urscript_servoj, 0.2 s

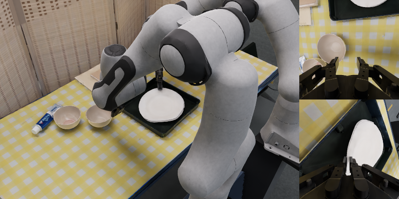R joints 5 40 3 -97 24 109 79, 541 -93 56, -47 35 -81, -61 53 58, 6. L joints 0 2 -2 -146 1 161 41, 507 231 147, 23 0 -97, -97 -2 -23, 43. Camera -222 719 1008, 52 -51 -68, -70 -72 0
servoj([0.0794, 0.6950, 0.0454, -1.6991, 0.4121, 1.8942, 1.3777]) # right
rq_move(236) # right
servoj([0.0034, 0.0314, -0.0414, -2.5561, 0.0232, 2.8143, 0.7076]) # left
rq_move(127) # left

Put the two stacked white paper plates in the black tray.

servoj([0.0747, 0.7262, 0.0507, -1.6917, 0.4316, 1.9410, 1.3605]) # right
rq_move(255) # right
servoj([-0.0071, 0.1662, -0.0338, -2.4938, 0.0612, 2.8790, 0.6652]) # left
rq_move(128) # left
